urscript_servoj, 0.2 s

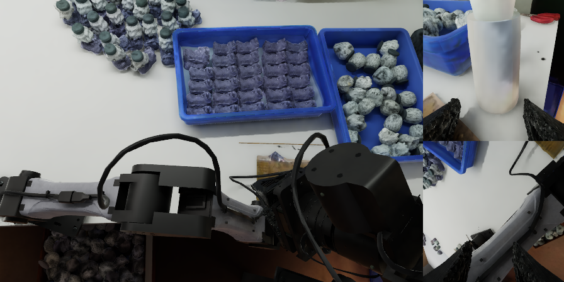R joints 62 59 72 -69 -1 103, 110 -94 256, 24 49 -84, -58 -62 -53, 42. L joints -78 152 99 33 -35 -8, 229 -307 18, 71 -64 -28, -68 -73 -5, 65. Camera -3 -3 700, 36 2 -93, 30 -95 9
servoj([1.0854, 1.0252, 1.2499, -1.2117, -0.0168, 1.7931]) # right
rq_move(141) # right
servoj([-1.3594, 2.6505, 1.7333, 0.5789, -0.6097, -0.1328]) # left
rq_move(78) # left

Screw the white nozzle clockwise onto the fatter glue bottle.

rq_move(140) # right
servoj([-1.3764, 2.4554, 1.5394, 0.6480, -0.5693, -0.1234]) # left
rq_move(77) # left
